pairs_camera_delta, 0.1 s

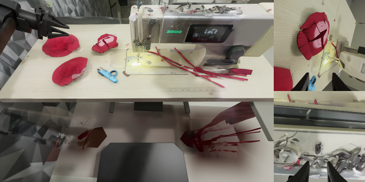R 219 -303 322, 1 50 87, 100 -4 1, 23. L -304 -259 473, 80 1 60, 49 -59 -65, 30. Base. Camera 399, -1 -50 -86

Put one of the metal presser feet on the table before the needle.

R: position x=+0 y=+1 z=+9 rotation rx=+0.9 ry=+0.7 rz=+1.2 grip=+1 | L: position x=+0 y=+0 z=+0 grip=+1
